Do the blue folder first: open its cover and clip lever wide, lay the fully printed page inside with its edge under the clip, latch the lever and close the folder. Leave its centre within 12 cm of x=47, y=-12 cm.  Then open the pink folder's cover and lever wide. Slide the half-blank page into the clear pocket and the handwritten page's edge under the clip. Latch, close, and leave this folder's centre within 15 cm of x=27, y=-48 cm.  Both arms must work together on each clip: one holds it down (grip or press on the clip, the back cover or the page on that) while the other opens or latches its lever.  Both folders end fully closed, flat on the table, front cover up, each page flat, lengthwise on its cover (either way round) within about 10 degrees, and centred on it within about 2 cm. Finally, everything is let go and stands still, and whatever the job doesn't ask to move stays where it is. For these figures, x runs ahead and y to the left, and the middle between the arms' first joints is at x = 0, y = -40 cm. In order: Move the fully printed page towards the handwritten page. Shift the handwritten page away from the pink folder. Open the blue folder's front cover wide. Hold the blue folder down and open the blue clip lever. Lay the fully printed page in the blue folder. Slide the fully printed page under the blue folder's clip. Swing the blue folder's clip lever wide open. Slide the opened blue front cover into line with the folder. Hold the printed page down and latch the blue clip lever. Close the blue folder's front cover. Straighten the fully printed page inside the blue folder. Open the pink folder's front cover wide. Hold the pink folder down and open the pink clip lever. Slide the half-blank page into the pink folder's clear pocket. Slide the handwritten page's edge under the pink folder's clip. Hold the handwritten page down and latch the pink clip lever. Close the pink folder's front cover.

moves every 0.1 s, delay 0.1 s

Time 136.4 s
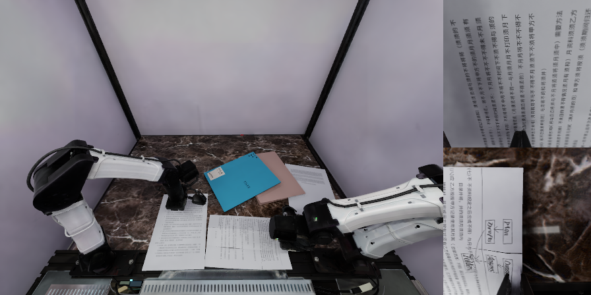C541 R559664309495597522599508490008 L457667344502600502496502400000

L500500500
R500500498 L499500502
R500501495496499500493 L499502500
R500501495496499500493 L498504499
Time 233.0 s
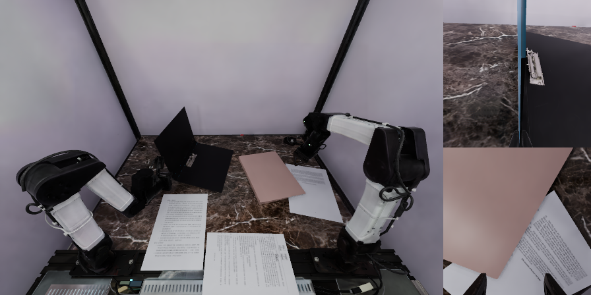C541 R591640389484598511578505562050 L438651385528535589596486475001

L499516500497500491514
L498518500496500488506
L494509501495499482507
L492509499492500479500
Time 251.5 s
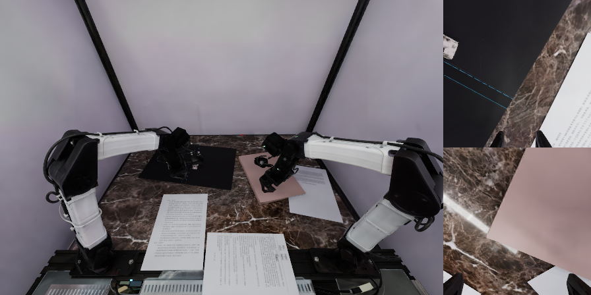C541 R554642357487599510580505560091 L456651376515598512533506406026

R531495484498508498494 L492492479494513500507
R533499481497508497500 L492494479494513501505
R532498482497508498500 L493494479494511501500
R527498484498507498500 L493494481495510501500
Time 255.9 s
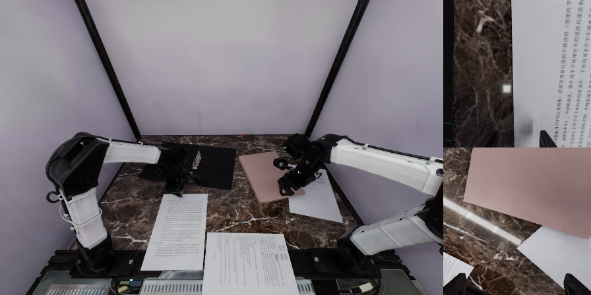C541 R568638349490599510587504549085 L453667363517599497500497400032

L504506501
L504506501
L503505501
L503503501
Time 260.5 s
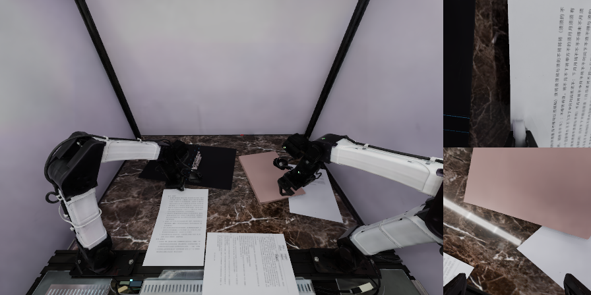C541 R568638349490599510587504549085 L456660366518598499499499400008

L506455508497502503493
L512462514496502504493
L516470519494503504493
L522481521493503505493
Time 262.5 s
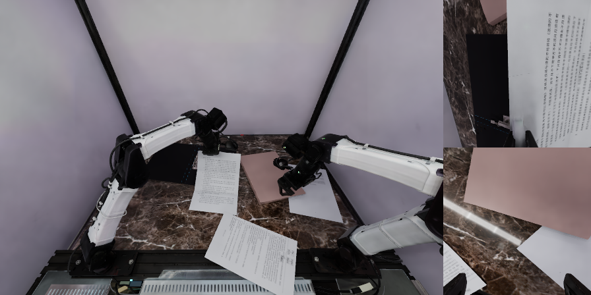C541 R568638349490599510587504549085 L495635400520590538489540409008

L520517546517499498493
L517518549518499498493
L515515545516499497493
L512518547516500497493
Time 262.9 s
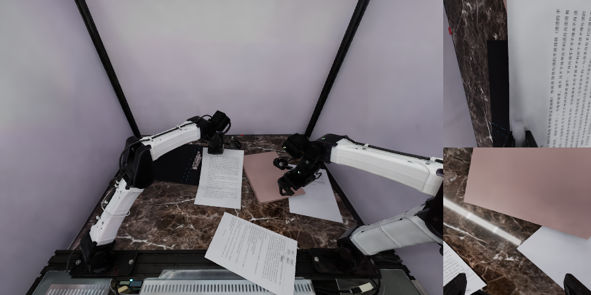C541 R568638349490599510587504549085 L500639410521585549489552415008

L508520550515500497493
L504523554515500497493
L502528555514500497493
L502526551514501497493
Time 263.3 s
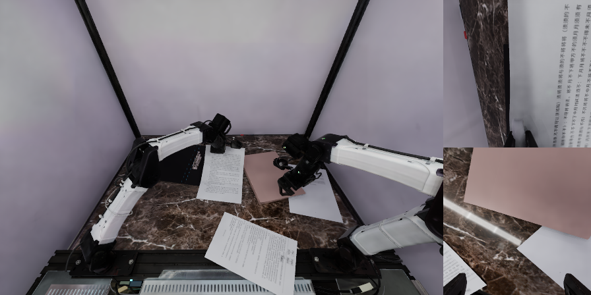C541 R568638349490599510587504549085 L502644420523579557488560421008

L503520546513502497493
L505513539512502496493
L506507530510501496493
L506506526509501496493
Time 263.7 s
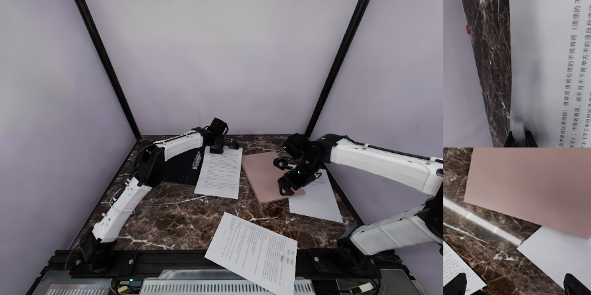C541 R568638349490599510587504549085 L501651430524574562486566426008

L505507523508501496493
L505509523507501496493
L502512522506500496493
L502513522505500497493
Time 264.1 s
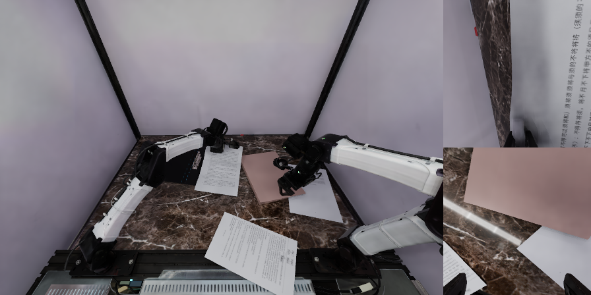C541 R568638349490599510587504549085 L502651434526571566485570430008

L502512520505500497493
L503511520505500496493
L503510517505500496493
L502508515504500496493
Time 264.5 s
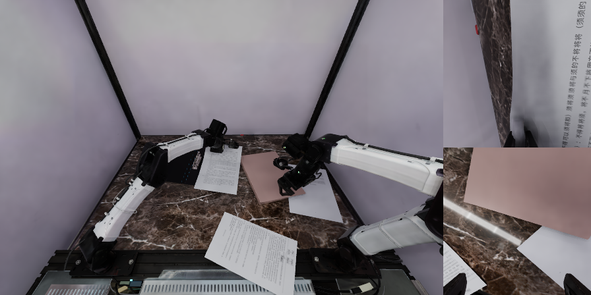C541 R568638349490599510587504549085 L501653437526570567485571432008

L502507513504500497493
L503506511503500497493
L503506511503500497493
L503507510503500497493
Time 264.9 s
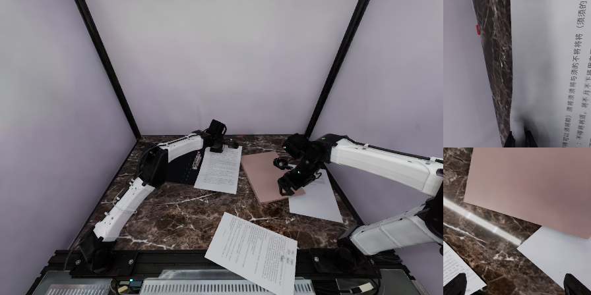C541 R568638349490599510587504549085 L501653438527569568485572433008

L501508509502499497493
L500506506
L500502503
L501498501
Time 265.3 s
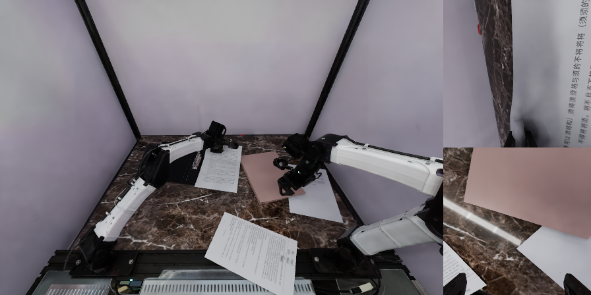C541 R568638349490599510587504549085 L502655440528567569487574434008

L501497499
L501498499
L501499498
hold
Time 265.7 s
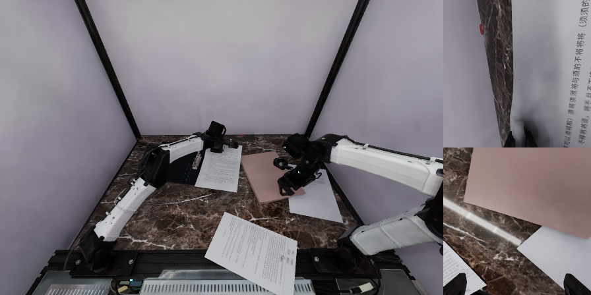C541 R568638349490599510587504549085 L502655441528566570487574434008

hold
hold
hold
hold
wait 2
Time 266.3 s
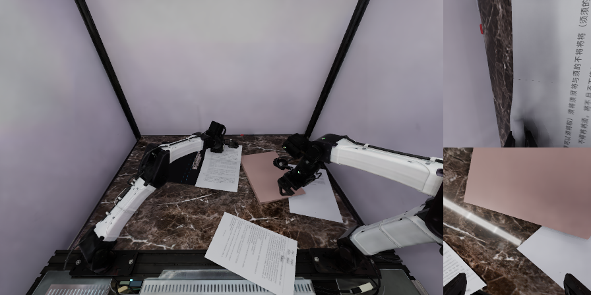C541 R568638349490599510587504549085 L502655441528566570488574434008

hold
L494500501
L490501502498500501493
L486501503
L483498505497501501493
L479499505497500501493
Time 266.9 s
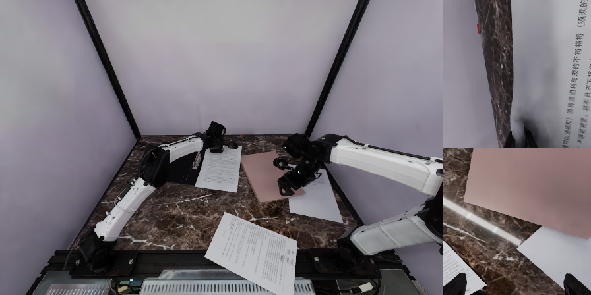C541 R568638349490599510587504549085 L501657441528567568488573433008

L478496505
L481497505498501501493
L485495506
L492494509
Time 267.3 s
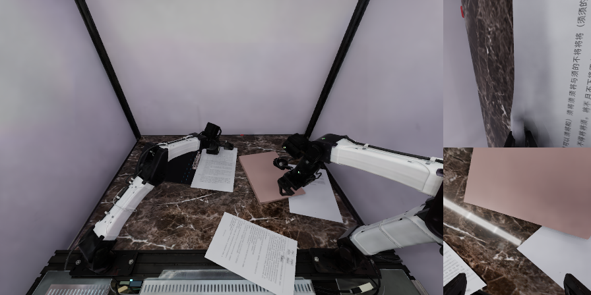C541 R568638349490599510587504549085 L495661442526571566488570429008

L496500509503502500493
L499502508503502500493
L500506509503502500493
L500511508503502501493
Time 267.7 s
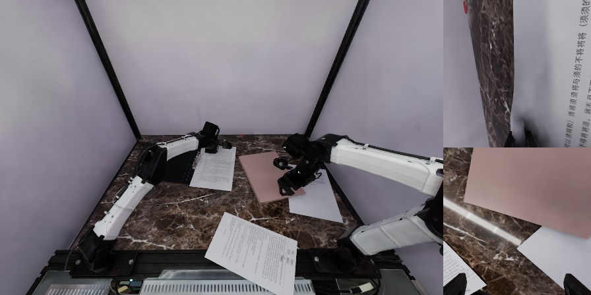C541 R568638349490599510587504549085 L493660444527570566489570430008

L500514508503502501493
L499515508502502501493
L498516508502502501493
L498517508502502502493
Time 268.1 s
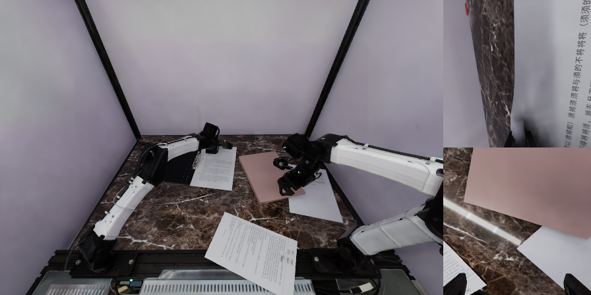C541 R568638349490599510587504549085 L494662445528569567489572431008

L498517508502502501493
L498515507502501502493
L498511507
L498507506
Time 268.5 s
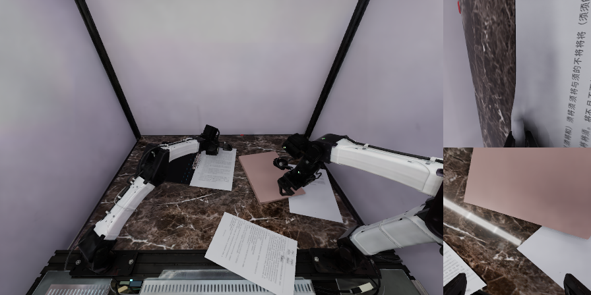C541 R568638349490599510587504549085 L494665445528569567489572431008

L498504506
L498502507503501501493
L498502507503501501493
L498502506
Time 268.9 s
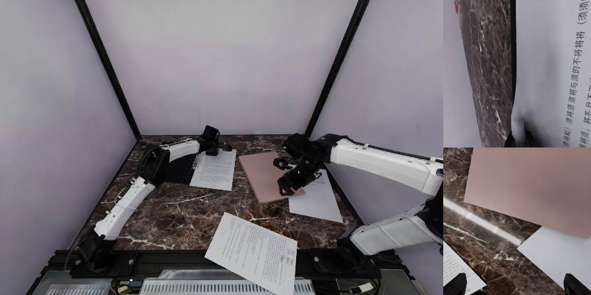C541 R568638349490599510587504549085 L494666445528569567488572432008

L497503504
L498501502
hold
hold
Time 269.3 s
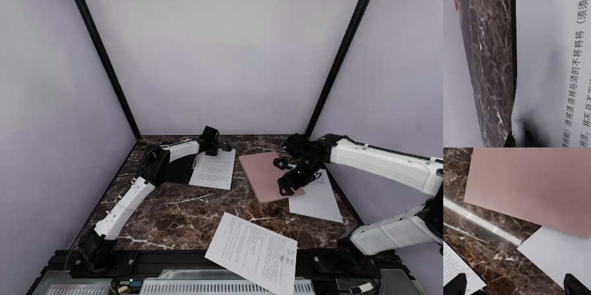C541 R568638349490599510587504549085 L493667447528567568487573433008

hold
hold
L501498501501500499515
L501495504503500498515
L501495503502500498513
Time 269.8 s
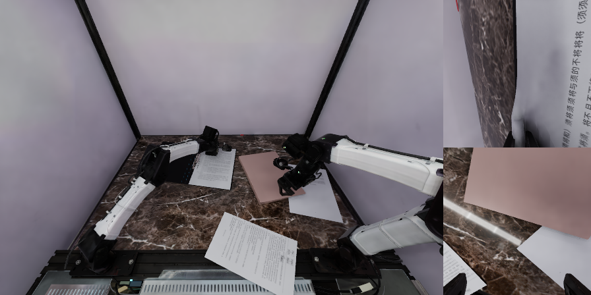C541 R568638349490599510587504549085 L494666447528567569488574434015

L500497502
hold
hold
L498491499
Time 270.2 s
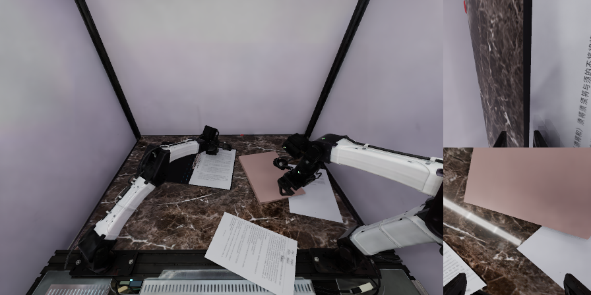C541 R568638349490599510587504549085 L494665448529565570489575435021

L498482499
L497470497
L496458496
L495456495497496494500
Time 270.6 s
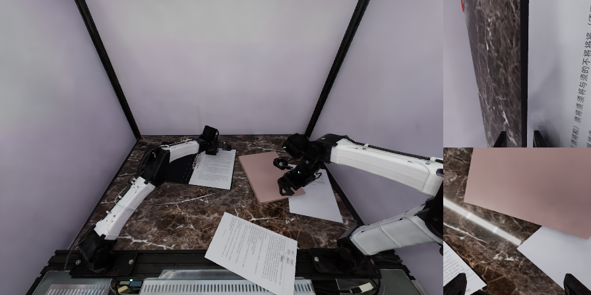C541 R568638349490599510587504549085 L494666447528566569488574434021

L495452497496491488500
L494452497494486483507
L494459496491483480507
L494466494489482479508
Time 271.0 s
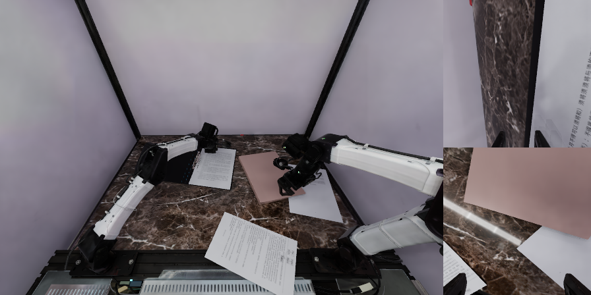C541 R568638349490599510587504549085 L492661447527568568497571430026

L494470493489481478500
L493471492488481478505
L493470492489480478500
L493472491488480478505
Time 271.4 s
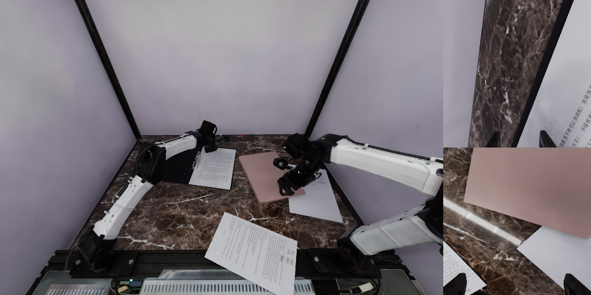C541 R568638349490599510587504549085 L490660446527570566521562425032

L493476491488480478500
L492481489487480479506
L492484488486480479500
L491486488486479480506
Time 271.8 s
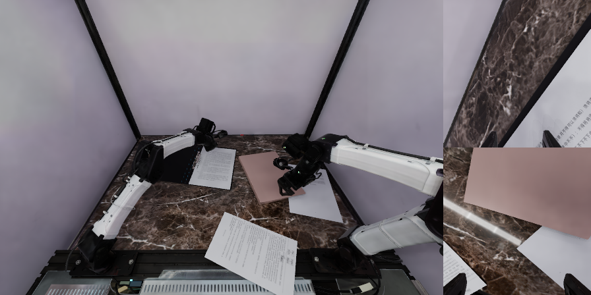C541 R568638349490599510587504549085 L488657446528571564545550426038

L491486487486479480500
L491486487486479481506
L491487487486479481500
L491485488486479481505
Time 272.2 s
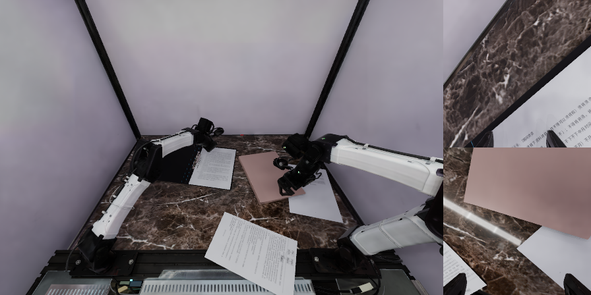C541 R568638349490599510587504549085 L486658444528574562565533431045

L491485488486478481500
L490484487486478482506
L491483487486478482500
L491482487487478482506
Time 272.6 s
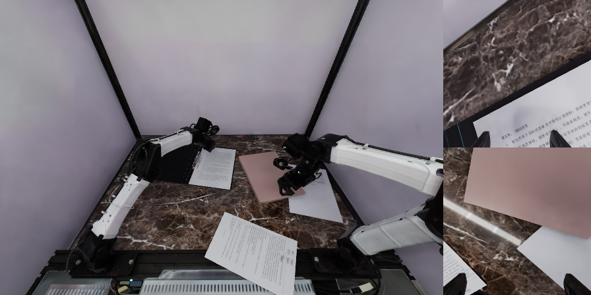C541 R568638349490599510587504549085 L483659443527576559579517442050

L491481487487478482500
R488504507500497500500 L491480488488479484505
R475508514500494500500 L492481488489481485500
R463511521501492501500 L492482488490482487500
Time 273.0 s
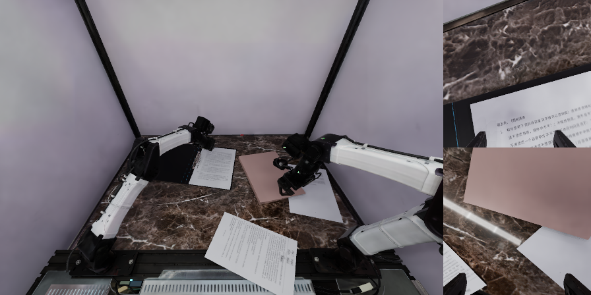C541 R567639350490599510587504549085 L481659442527578556591497460057

R469507517502493502500 L494482490492487490500
R468505517503493502500 L494481490493488491500
R467504518503493502500 L494481490492487491500
R458506522503491502500 L493480490492486490500
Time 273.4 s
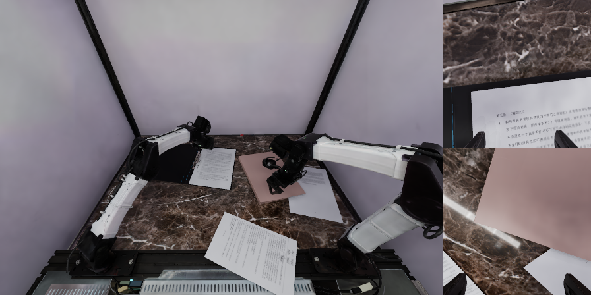C541 R558643355490599508584504555085 L479659441527580554595487472057

R468506517502493502500 L494479491494489491500
R469506516502492502505 L495476493494488491507
R468505517502492502505 L495474492494487490507
R459506521502489502500 L494475491493486490500
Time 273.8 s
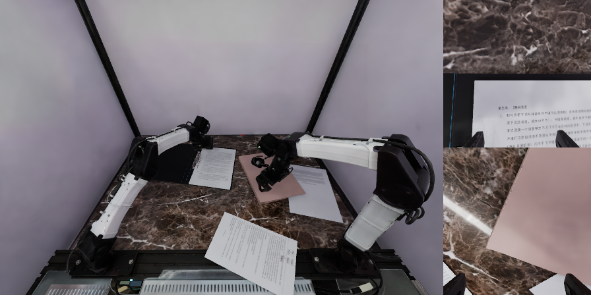C541 R549645360489599509580504560088 L478660439526581552596480483062

R467506515502491501500 L495474493495489491500
R468506514501491501500 L495472494495488491500
R467504514501491501500 L495471494495487490500
R459504519501489502500 L495470493494485490500
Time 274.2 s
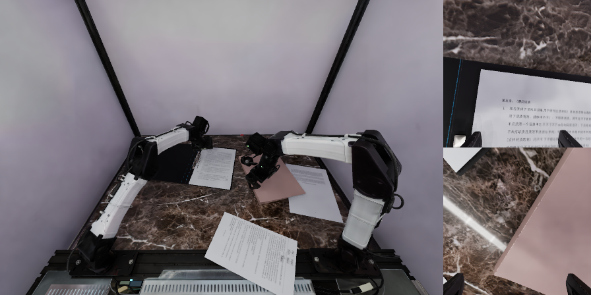C541 R539648366488599509575503566089 L477660438526583550596473495064

R469505511500491501500 L496470494496488491500
R471507508499490500500 L496469494496488491506
R469506509499490500500 L496470494496487491506
R460505516500489501500 L494471494494485490500
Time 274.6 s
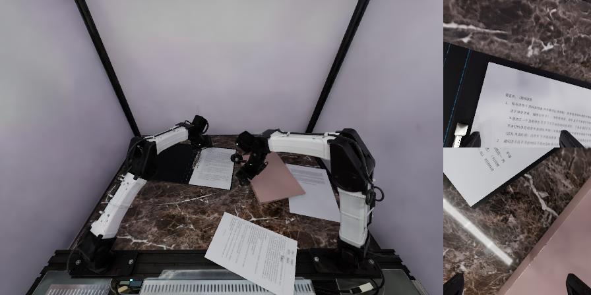C541 R529650373486599510570503571089 L476660437525584548594467507067

R470505508499491500500 L495472494496488492500
R473509505498490499505 L495472495496488491500
R473510505497490499505 L495476494495487491500
R464511512498489500500 L494477493494485491500
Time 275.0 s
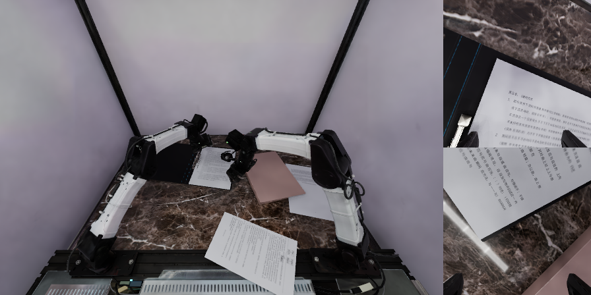C541 R518652379484598510565503576092 L475659437525584548590462519069

R472510505498491499500 L495477493495488493500
R475514502497490498500 L495478494495488492507
R475515502497490498500 L495478494495487491507
R467516508498489499500 L494480494494485491500
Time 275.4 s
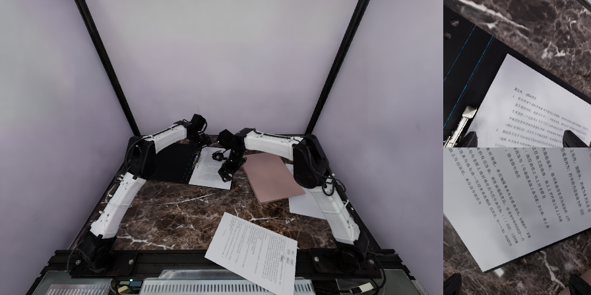C541 R509656384483598509559502581094 L473659436525585546585458531073

R476527503497491499500 L492483494492482490500
R489536494496493498500 L491485492490479489500
R500531488495495497500 L491485492489477487506
R499522491497497499500 L492487490489476487506
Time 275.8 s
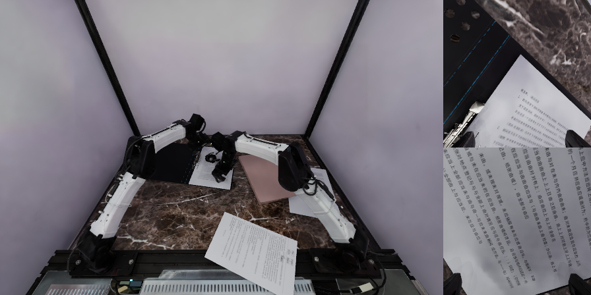C541 R502663387483598508554503584094 L471660436525586545576454547076

R496516495 L492487488488475487507
R496517495 L493486487487475488500
R501520491497498499500 L492486484486475488506
R504522488495498497500 L492484484486475488500
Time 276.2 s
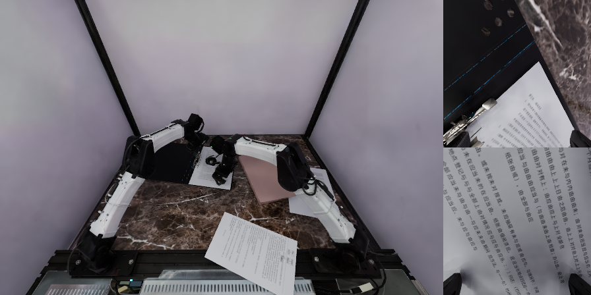C541 R502667387483598508554503584094 L469661435524587542558452566084

R507525485494498495500 L493483485487474488506
R510528483492498493500 L494481484487474488500
R513532481491498492500 L495480484488476489505
R515535479491498491500 L497478485490478489500
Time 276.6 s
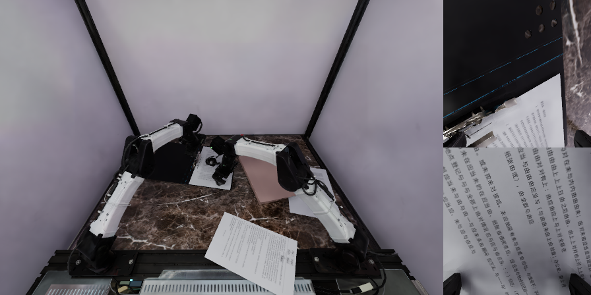C541 R502667387483598508554503584094 L466662432522590538536456582091

R516538478490498490500 L499477485491481490500
R516538478490498490500 L502476486493487492500
R518540477489498490500 L502478485494489493500
R519542476489498489500 L502479485494490494500
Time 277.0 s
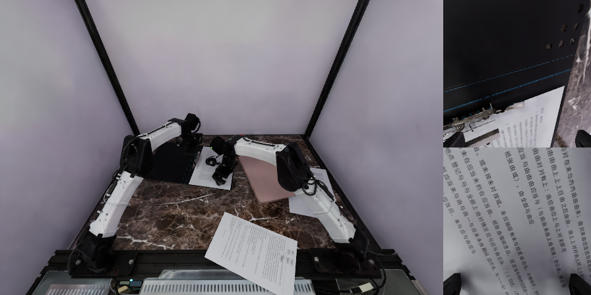C541 R502667387483598508554503584094 L464662431521591537519459589092

R521545474488498488500 L502479485493489493500
R522547473487498487500 L502479484493488493500
R522548473487498487500 L502480484493490494500
R522548473487498487500 L504480485495494495500
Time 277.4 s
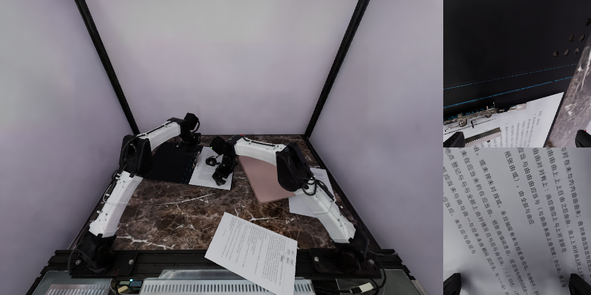C541 R502667387483598508554503584094 L463661431520591536508462592093

R521547474488498488500 L505480485496497496500
R521547474488498488500 L506480486497498496500
R521547474488498488500 L506480486497499496500
R522547473487498487500 L506481486497499497500
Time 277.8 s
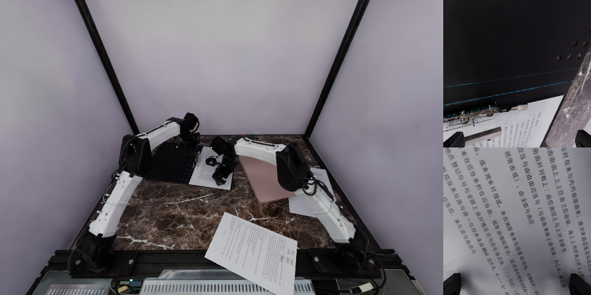C541 R502667387483598507554503584094 L463661430521591535503463593093

R522548473487498487500 L504484487497500498500
R522547473487498487500 L502493490
R521547474488498487500 L501503492497501501500
R521547474488498488500 L500509495498501502500
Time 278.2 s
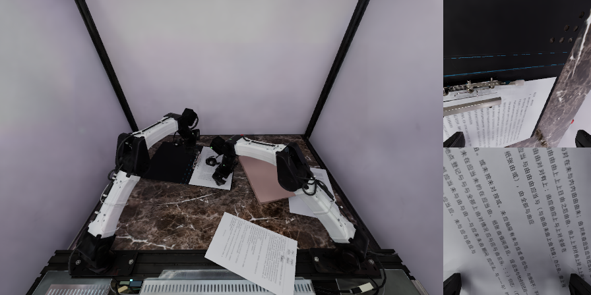C541 R502667387483598507554503584094 L464654428524591535501464593093

R521547474488498488500 L499509498
R521547474488498488500 L499507500
R522547473487498487500 L499503503
R522547473487498487500 L499502503
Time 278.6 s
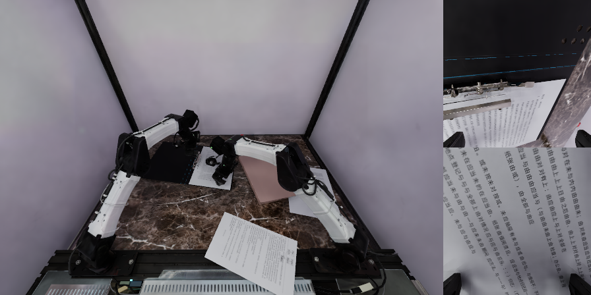C541 R502667387483598507554503584094 L464656426524592533502466594093

R522547473487498487500 L500502503
R521547474488498488500 L500502503
R521547474488498488500 L500502503
R521547474488498488500 L500501503
R522547473487498487500 L500502503
R522547473487498487500 L500502502
R522547473487498487500 L499502502
R521547474488498488500 L499502501
R521547474488498488500 L499502500
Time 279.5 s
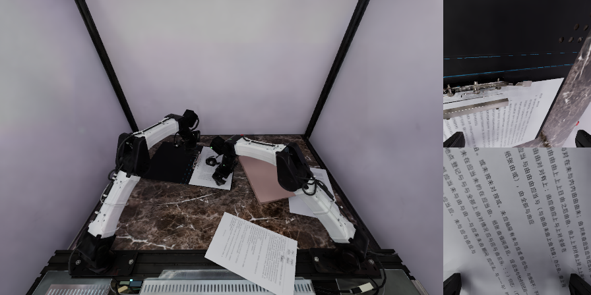C541 R502667387483598507554503584094 L465655427524591533502465594093

R521547474488498488500 L499503500
R522547473488498487500 L499502500
R522547473487498487500 L499502500
R522547473487498487500 L500510499498499501500
R522547473488498487500 L500517498497499501500
R521547474488498488500 L500521497496499501500
R521547474488498488500 L499522496496499501500
R522547473488498487500 L499522495495499502500
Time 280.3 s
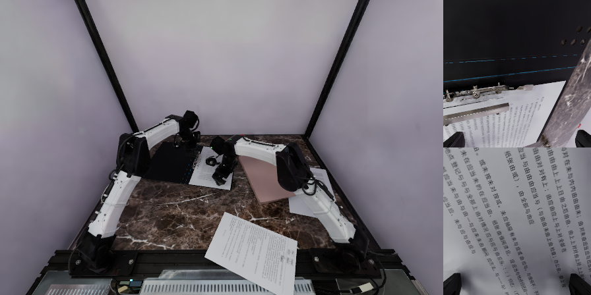C541 R502667387483598507554503584094 L464657427523592533502466594093

R522547473487498487500 L498521494495499502500
R522548473487498487500 L498520495495499502500
R522547473488498487500 L498518494495499502500
R521547474488498488500 L497521492495499502500
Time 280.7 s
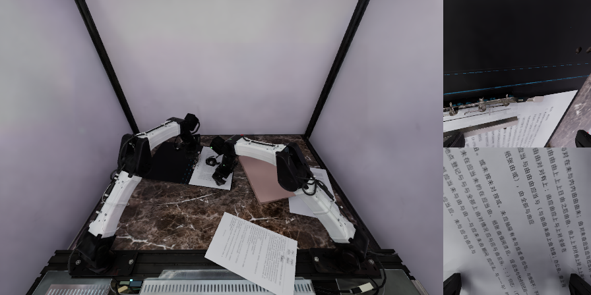C541 R502667387483598507554503584094 L464661426522593531503468595093

R521547474488498488500 L495527489493499503500
R522547473488498487500 L493533485492499504500
R522547473487498487500 L492537482492499505500
R522547473487498487500 L491540480491499505500
